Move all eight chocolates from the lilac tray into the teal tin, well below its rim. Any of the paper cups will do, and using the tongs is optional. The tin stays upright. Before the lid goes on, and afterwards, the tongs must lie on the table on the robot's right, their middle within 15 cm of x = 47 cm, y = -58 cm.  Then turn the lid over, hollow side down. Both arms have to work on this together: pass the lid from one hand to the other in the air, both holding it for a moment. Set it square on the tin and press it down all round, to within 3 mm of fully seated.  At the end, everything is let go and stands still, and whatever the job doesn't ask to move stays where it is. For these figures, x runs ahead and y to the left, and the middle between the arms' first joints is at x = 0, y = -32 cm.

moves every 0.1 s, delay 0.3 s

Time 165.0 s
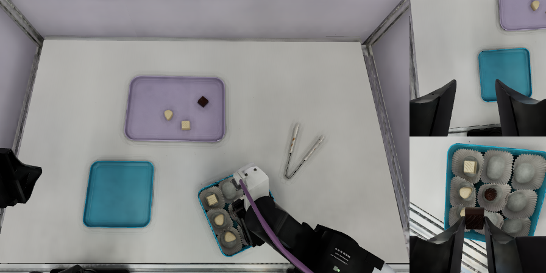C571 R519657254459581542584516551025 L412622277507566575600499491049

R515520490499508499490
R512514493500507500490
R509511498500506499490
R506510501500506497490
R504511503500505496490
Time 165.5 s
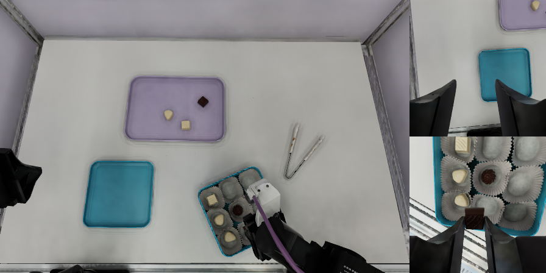C571 R524663247460582542586518547025 L412622277507566575600499491049

R504513503499504494490
R504512503499504494490
R505511503499504495490
R504508503500504496490
R504504504501504498490
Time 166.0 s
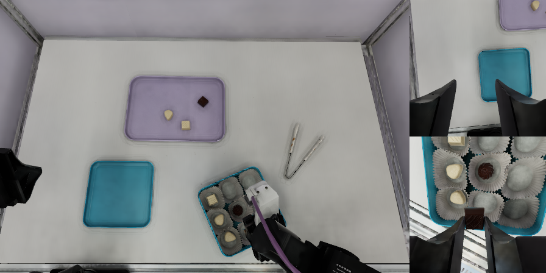C571 R525667246464585540588516545025 L412622277507566575600499491049

R503502504502504498490
R503500504502504499490
R503500504502504499490
R503500504503504499490
R503499504503504500490
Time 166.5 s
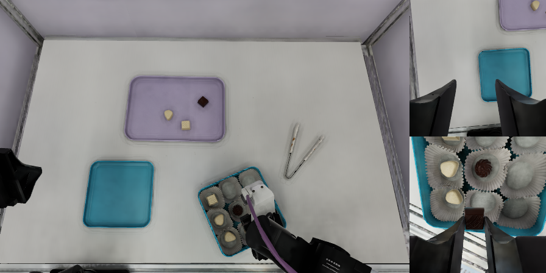C571 R525670246468587538589514544025 L412622277507566575600499491049

R503499503502503500490
R502500502
R502500501
hold
hold
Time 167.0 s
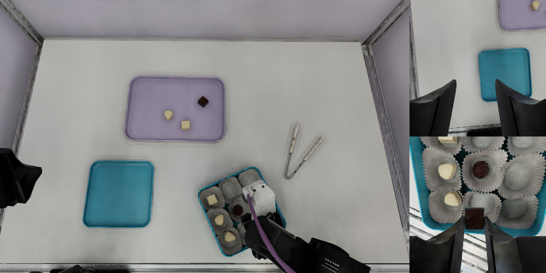C571 R526670247469586540590513542025 L412622277507566575600499491049

hold
hold
hold
hold
hold
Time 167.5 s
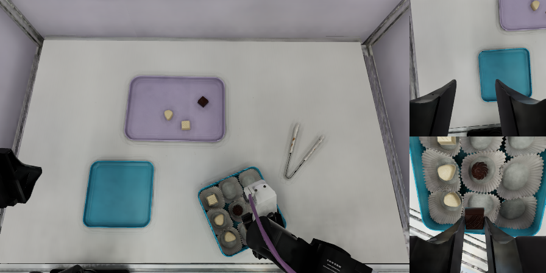C571 R526669247469586541590513542025 L412622277507566575600499491049

hold
R500506500498500497490
R499511500497500494490
R499517500495500491490
R498520501494500489490
R497517502495500490490
R495512503496500492490
R493506505497501495490
R492502506498501497490
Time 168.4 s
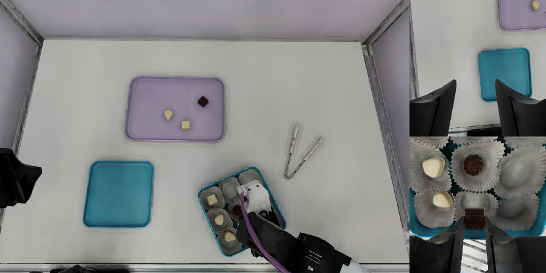C571 R528676246479591535591505541025 L412622277507566575600499491049

R492498505
R493496504
R493494504501500501514
R494494504501500501508
R494494504501500501507
